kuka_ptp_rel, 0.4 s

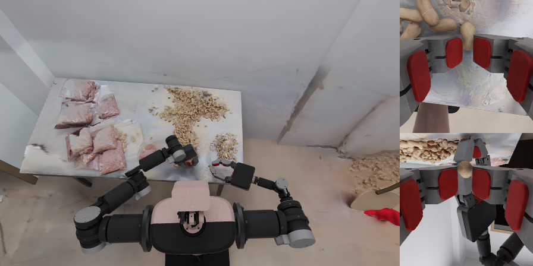R joints -108 76 -97 111 90 -55 -82, 389 -106 90, 41 90 -15, -91 42 4, 14. L joints -140 -119 149 -52 -32 87 -83, 432 17 11, 7 -21 -97, 27 -94 22, 14. Camera -103 -20 1335, 51 -2 -86, -3 -100 0

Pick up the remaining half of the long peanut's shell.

R: GRIP(13.1)
L: PTP_REL {A1 3.66, A2 2.83, A3 3.09, A4 -11.66, A5 1.33, A6 5.33, A7 -2.88}
L: GRIP(13.7)
